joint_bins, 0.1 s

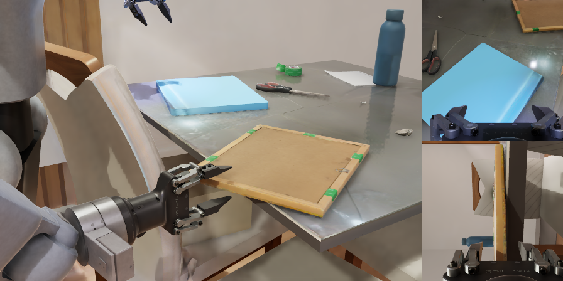R joints -47 27 -53 104 146 27 -52, 382 -151 9, 88 48 0, 0 0 -100, 50. L joints 45 43 29 -107 -82 -17 48, 315 445 187, 45 -48 -75, -73 -68 0, 92. Camera 263 -749 319, 15 92 -36, 99 -16 0

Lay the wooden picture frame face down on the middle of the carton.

128 128 128 128 128 128 128 27 128 128 128 128 128 128 128 229
